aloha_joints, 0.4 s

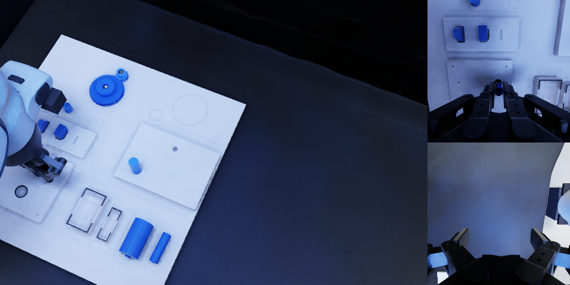R joints 0 -41 0 -154 0 111 44, 322 -254 298, -3 0 -100, -100 0 3, 85. L joints 2 -1 12 -163 -1 162 -27, 354 332 61, 0 -1 -100, -6 -100 1, 12. Camera 196 -13 787, 37 13 -92, 33 -94 0
[0.028, -0.014, 0.205, -2.837, -0.010, 2.822, -0.480, 0.14, -0.001, -0.708, -0.006, -2.685, -0.004, 1.944, 0.776, 1.00]

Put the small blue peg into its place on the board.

[0.026, 0.031, 0.200, -2.829, -0.033, 2.858, -0.462, 0.00, -0.001, -0.708, -0.006, -2.685, -0.004, 1.944, 0.776, 1.00]
